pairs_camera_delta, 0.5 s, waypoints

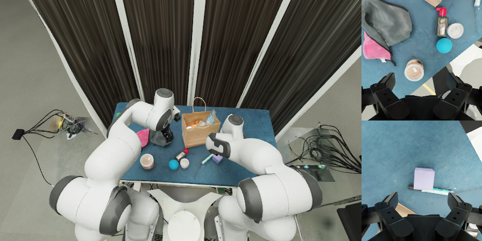R 240 172 1184, -4 53 84, -65 63 -43, 82. L -104 85 1071, -12 61 79, 67 63 -39, 85. Camera 1229, 1 -53 -85

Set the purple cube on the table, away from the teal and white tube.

R: position x=+1 y=+17 z=+13 rotation rx=-0.2 ry=+1.8 rz=+0.0 grip=-1 | L: position x=+0 y=+0 z=+0 rotation rx=-0.1 ry=-0.4 rz=-0.7 grip=+1
